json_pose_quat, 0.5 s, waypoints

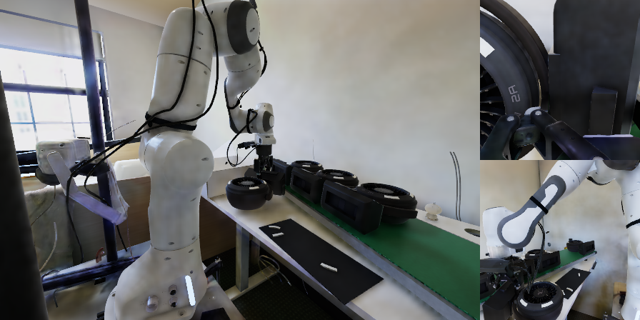R 475 296 114, 2 -2 -100, 91 42 1, 78. Camera -75 -438 381, 48 85 -20, 87 -49 1
{"arm": {"position": [0.475, 0.296, 0.114], "rotation": [0.013, 0.539, 0.842, -0.001], "gripper": 0.078}}

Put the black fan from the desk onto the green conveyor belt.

{"arm": {"position": [0.457, 0.234, 0.224], "rotation": [0.009, 0.369, 0.929, 0.000], "gripper": 0.064}}
